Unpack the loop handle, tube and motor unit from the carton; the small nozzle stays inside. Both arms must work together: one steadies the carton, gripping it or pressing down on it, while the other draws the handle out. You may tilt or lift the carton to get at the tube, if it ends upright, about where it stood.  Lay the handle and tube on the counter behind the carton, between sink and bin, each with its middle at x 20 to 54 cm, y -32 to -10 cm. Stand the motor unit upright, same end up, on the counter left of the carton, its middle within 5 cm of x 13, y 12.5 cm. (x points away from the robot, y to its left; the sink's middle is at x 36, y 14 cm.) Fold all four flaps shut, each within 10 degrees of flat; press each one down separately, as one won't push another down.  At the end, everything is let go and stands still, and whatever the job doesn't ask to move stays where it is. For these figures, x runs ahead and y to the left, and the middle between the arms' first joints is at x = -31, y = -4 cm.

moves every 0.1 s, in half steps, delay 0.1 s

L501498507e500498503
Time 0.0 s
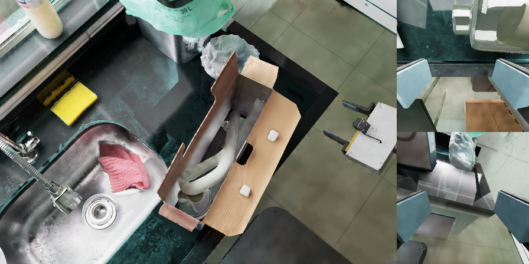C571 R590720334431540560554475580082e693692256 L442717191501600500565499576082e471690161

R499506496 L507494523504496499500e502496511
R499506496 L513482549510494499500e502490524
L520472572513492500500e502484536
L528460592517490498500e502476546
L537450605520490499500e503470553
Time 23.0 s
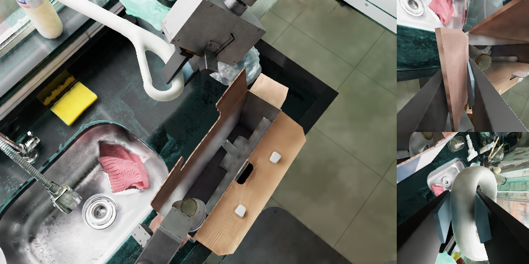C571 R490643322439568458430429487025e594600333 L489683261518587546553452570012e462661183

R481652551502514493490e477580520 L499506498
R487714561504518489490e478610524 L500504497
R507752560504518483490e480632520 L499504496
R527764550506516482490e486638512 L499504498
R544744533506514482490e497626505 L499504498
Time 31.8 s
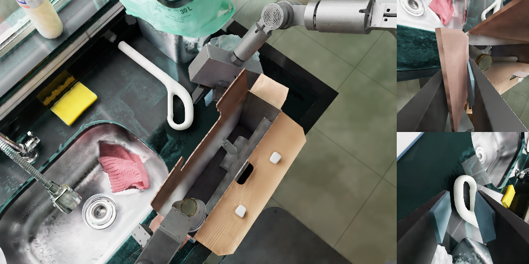C571 R507708344453584472412452504030e597624343 L489683261518587545553452570012e462661183

R593394544490520469500e538412510 L499504498
R609386544487526466500e546408508 L499504496
R617382542488530465500e549412502 L497504497
R619386535488532465500e551418498 L499504498
R613396524490530469500e551428495 L500504497
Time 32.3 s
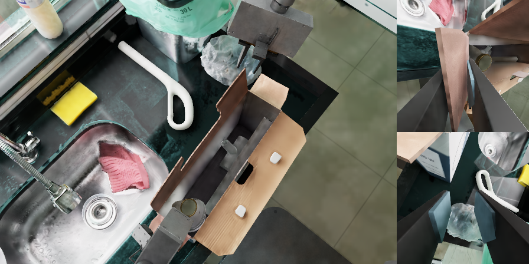C571 R536680354476592470406485531030e607604344 L489683261518587545553452570012e462661183

R599412517493528474500e546442495 L499504498
R577430510495522478500e537456494 L499504498
R545458506497514487500e520476496 L500506497
R515484503e510490499 L499504496
R503498500 L497504497
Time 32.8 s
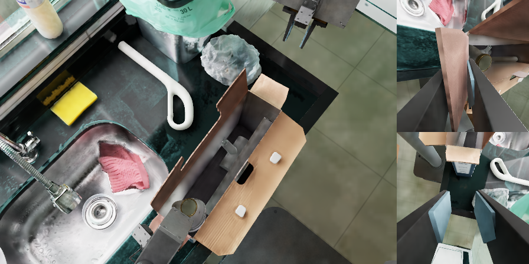C571 R553665357485594469411502546030e615593343 L489683261518587545553452570012e462661183

L499504498
L499504498
L499504498
L500506497
L499504498
L497504497
L499506496
L500506497
L499504498
L497504497
L499504498
L499504498
R491500489503498500500e495494494 L499504496
R467502462509498495500e476480476 L499504496
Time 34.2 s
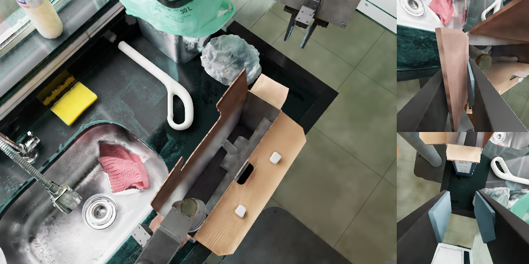C571 R553665356486594469411502546030e614592342 L489683261518587545553452570012e462661183

R443506428518498490500e451464449 L499504498
R431514398525498486500e435452424 L499506498
R439522386532500485500e431446401 L499504498
R456528390536504487500e436444386 L499504498
R477530406538506489500e445452381 L500504497
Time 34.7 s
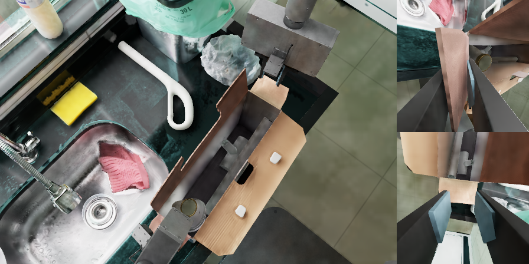C571 R539670334495599490412501548030e602583326 L489683261518587545553452570012e462661183

R493530430535508491500e456462387 L499504496
R502524456529508497500e472474408 L497504497
R506514479519506497500e486486444 L499506498
R503504492507502499500e493494477 L499504498
L499504498
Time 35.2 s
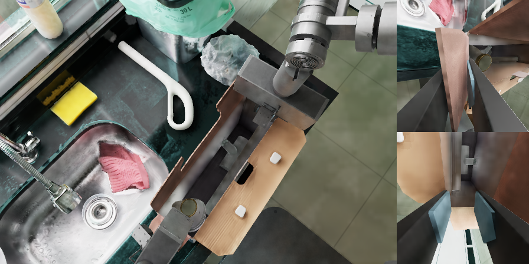C571 R537676321501599515415493553030e593575304 L489683261518587545553452570012e462661183

L499504498
L499504496
L499506496
L499504498
L499504498
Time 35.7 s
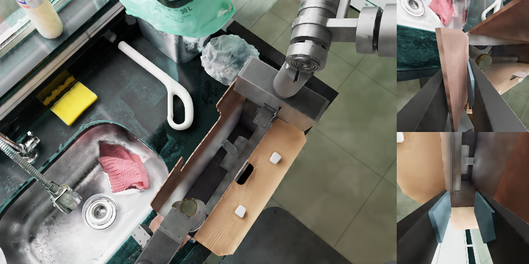C571 R537676321500599515416492553030e593575302 L489683261518587545553452570012e462661183

L499504498
L499504498
L499506496
L500504497
L499504498
L499504498
L499504498
R500500500501546507500 L499504498
R500500500500592513500 L499504496
R501500502500602516500 L499506496
R501500502500604516500 L499504498
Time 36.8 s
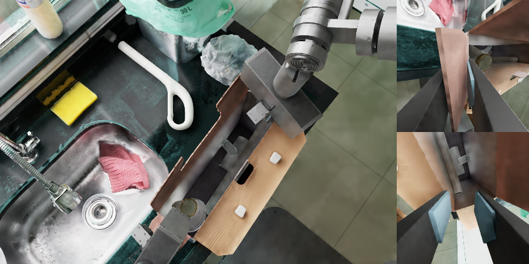C571 R537676321500599515456487589030e592574298 L489683261518587545553452570012e462661183

R501500502500604516500 L499504498
R498500501502602514500 L499504498
R501500502502602514500 L499504498
R501500502500602516500e496502483 L500504497
R501498502501558507500e500500497 L499504496
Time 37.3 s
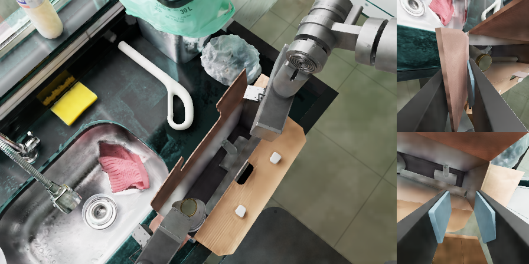C571 R537676321500599515544487589030e590574291 L489683261518587545553452570012e462661183

R500500500501512502500 L497504497
L499506498
L499504498
L499504498
L499506498
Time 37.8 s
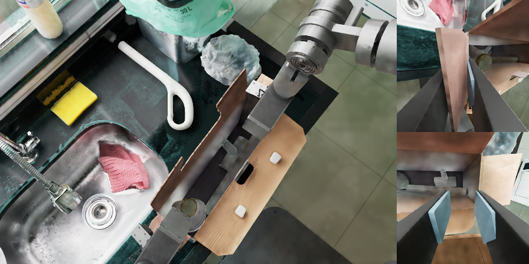C571 R537676321501599515558487581030e590574291 L489683261518587545553452570012e462661183

L499504496
L499504496
L499504498
L499504498
L499504498
L499506498
L500506497
R500508500 L499504496
R501516502499500498500 L497504497
R503520503 L499504498
R500524503499502498500 L499504498
R500524503e494512524 L499504498
R503526503e497510527 L500504497
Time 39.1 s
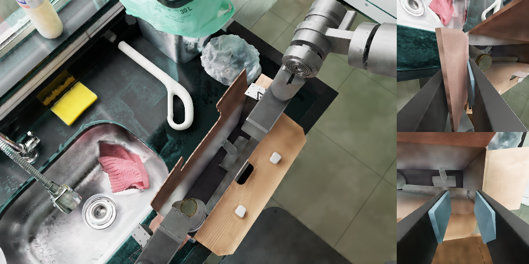C571 R538681322502599515558487580030e588576293 L489683261518587545553452570012e462661183

R501524502 L500504497
R504522502 L497504497
R501514502 L497504497
R501514502 L499504498
R501516502 L499504498
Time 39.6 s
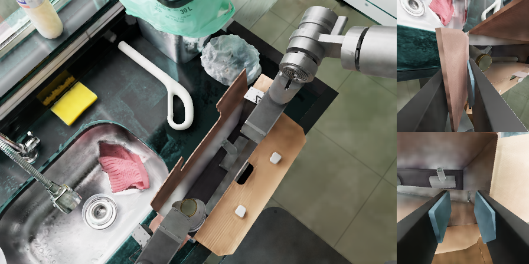C571 R538685322501599514558488581030e587578296 L489683261518587545553452570012e462661183

R504516502 L500506497
R501514502e498508520 L500506497
R501514502e500508521 L497504497
R501512502 L497504497
R501510502 L499504498
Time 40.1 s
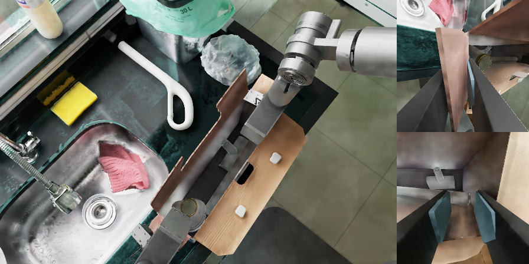C571 R538689322501599514558487580029e587580299 L489683261518587545553452570012e462661183

R501508502 L499504498
R500506500 L499504496
R500508500 L499504496
R501508502 L499504498
R501508502 L499504498
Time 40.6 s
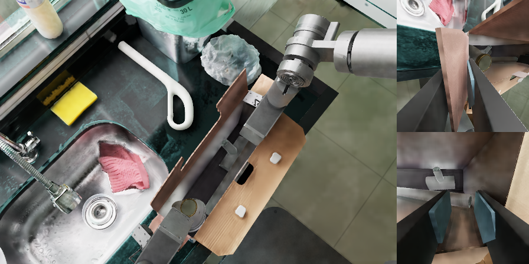C571 R538691323501599514558488581029e586581300 L489683261518587545553452570012e462661183

R500506500e500506516 L499504498
R502506499e500506516 L499504498
R502506499 L497504497
R501504502 L499504496
R500504500 L500504497
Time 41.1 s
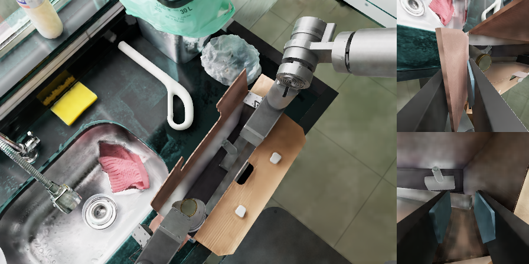C571 R538693323501599514558488581029e586581302 L489683261518587545553452571012e462661183

R500504500 L499504498
R501506502 L499504498
R501506502 L499504498
R500506500 L499504498
R500506500 L497504497
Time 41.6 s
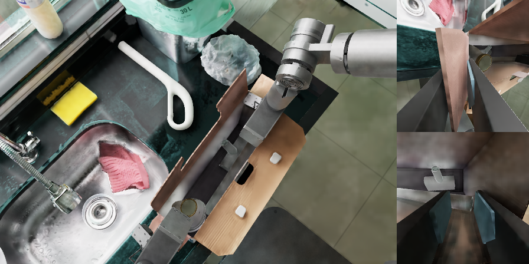C571 R538694323501599514558488581029e586582302 L489683261518587545553453571012e462661183

R501506502 L499504496
R501504502e500506513 L500504497
Re500504513 L499504498
L499504498
L499504498
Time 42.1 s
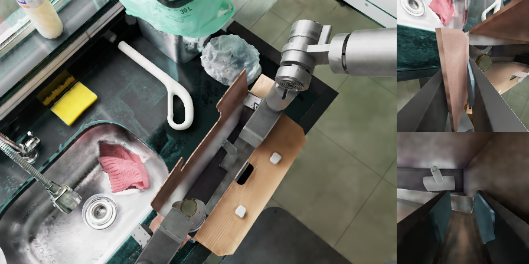C571 R538695323501599514558488581029e586583304 L489683261518587545553453571012e462661183

L499504498
L500504497
L497504497
L499504498
L499504498
L499504498
L500504497
L499504496
L497504497
L499504498
R497502500 L499504498
R496504501 L499504498
R498504501 L499504498
R499504498 L499504498
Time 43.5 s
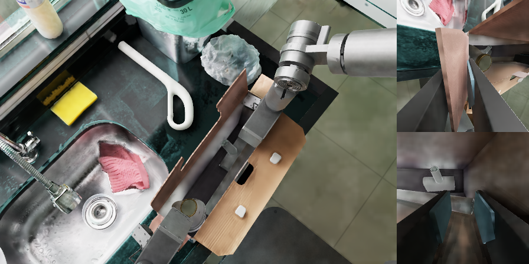C571 R538695323501599514558488580029e586583304 L489683261518587545553453571012e462661183

R499504498 L499504496
R499504498 L500504497
R497502497 L499504498
R496502495 L499504498
R496502498e501506510 L499504498
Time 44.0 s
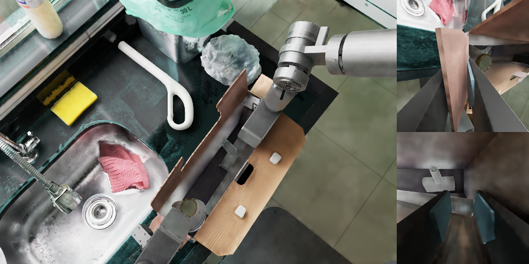C571 R537696323501599514558488580029e585584304 L489683261518587545553453571012e462661183

R497500500e502504511 L499504498
R494500500 L499504496
R494500500501500502500 L499504496
R496500501 L499504498
R496500501500498503500 L499504498
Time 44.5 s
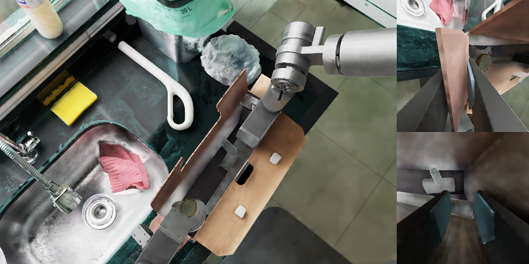C571 R537696323501599515559487580029e585585305 L489683261518587545553453571012e462661183

R494500500501498504500 L499504498
R496500501 L499504498
L500504497
L500504497
L499504498
